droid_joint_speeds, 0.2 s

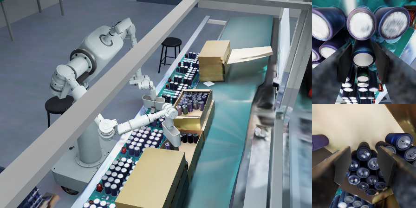R joints 9 67 29 -76 52 89 -1, 590 -236 132, 18 1 -98, 69 -71 12, 45. L joints -142 -98 156 -101 -1 126 24, 332 143 68, 1 25 -97, -100 -1 -1, 34. Camera 928 -1468 1339, -29 77 -56, 94 35 0

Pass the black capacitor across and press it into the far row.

[-0.01, 0.03, -0.04, 0.04, -0.04, -0.04, -0.08, 0.49, -0.01, -0.02, 0.01, 0.04, 0.00, -0.04, 0.02, 0.73]
